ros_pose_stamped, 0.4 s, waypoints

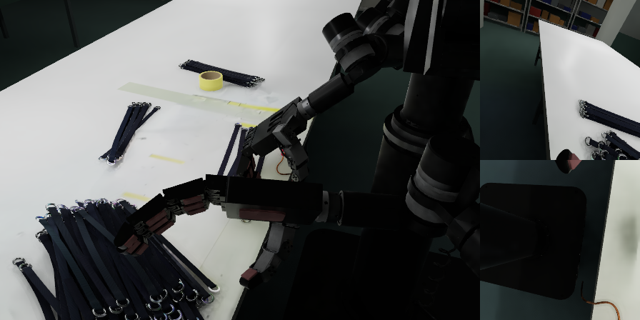R 274 76 99, 8 77 -63, 37 -61 -70, 104, tips -35 86 166, 33 198 218, 28 225 194, 29 244 162. L 282 479 209, 57 -2 -82, -53 -77 -35, 122, tips -34 -91 164, 69 -223 214, 65 -250 188, 62 -267 155. Camera 134 862 704, 26 -78 -57, -95 -32 0
right_pose: {position: {x: 0.2743, y: 0.0762, z: 0.0990}, orientation: {x: -0.891, y: -0.152, z: -0.114, w: 0.412}}
right_gripper: {position: 0.1043}
right_thumb: {thumb_x: -0.0352, thumb_y: 0.0855, thumb_z: 0.1662}
right_index: {index_x: 0.0326, index_y: 0.1982, index_z: 0.2177}
right_middle: {middle_x: 0.0280, middle_y: 0.2248, middle_z: 0.1935}
right_ring: {ring_x: 0.0286, ring_y: 0.2437, ring_z: 0.1622}
left_pose: {position: {x: 0.2824, y: 0.4794, z: 0.2088}, orientation: {x: -0.897, y: 0.324, z: -0.286, w: 0.091}}
left_gripper: {position: 0.1220}
left_thumb: {thumb_x: -0.0343, thumb_y: -0.0911, thumb_z: 0.1641}
left_index: {index_x: 0.0689, index_y: -0.2230, index_z: 0.2142}
left_middle: {middle_x: 0.0652, middle_y: -0.2497, middle_z: 0.1883}
left_ring: {ring_x: 0.0616, ring_y: -0.2672, ring_z: 0.1552}

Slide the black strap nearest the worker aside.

right_pose: {position: {x: 0.2740, y: 0.0782, z: 0.0958}, orientation: {x: -0.891, y: -0.152, z: -0.114, w: 0.412}}
right_gripper: {position: 0.1044}
right_thumb: {thumb_x: -0.0357, thumb_y: 0.0852, thumb_z: 0.1664}
right_index: {index_x: 0.0332, index_y: 0.1985, index_z: 0.2180}
right_middle: {middle_x: 0.0283, middle_y: 0.2250, middle_z: 0.1937}
right_ring: {ring_x: 0.0292, ring_y: 0.2440, ring_z: 0.1624}
left_index: {index_x: 0.0688, index_y: -0.2230, index_z: 0.2142}
left_middle: {middle_x: 0.0651, middle_y: -0.2497, middle_z: 0.1883}
left_ring: {ring_x: 0.0609, ring_y: -0.2670, ring_z: 0.1552}
